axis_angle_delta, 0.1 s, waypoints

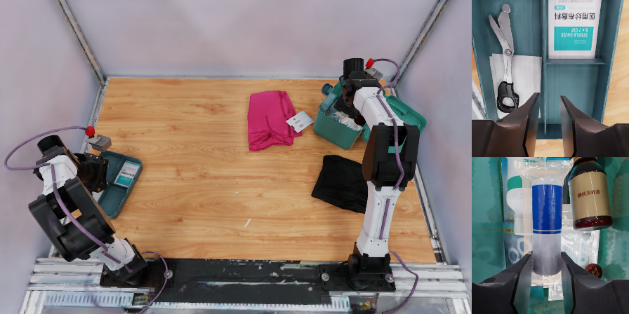R 530 -339 86, 50 -31 -80, -59 -81 -5, 28. L 255 450 69, 44 -15 -88, -29 -96 1, 22. Camera -170 18 979, 50 2 -87, 2 -100 -1

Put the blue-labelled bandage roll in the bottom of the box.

right position: -0.9 -0.6 -1.6; rotation: -0.58 0.80 -0.14 2.7; gripper: 0.0
left position: 0.1 0.3 0.3; rotation: 0.64 -0.06 0.77 0.9; gripper: 2.2
